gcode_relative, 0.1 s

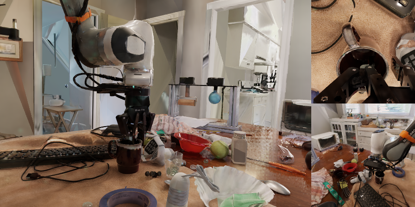R 549 94 73, 0 -1 -100, 99 11 -1, 29. Camera 173 -394 249, 67 73 -9, 74 -67 4

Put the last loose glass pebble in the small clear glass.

G91 G1 X-3.5 Y-1.9 Z18.9 A0.0 B0.0 C0.0 S30.0
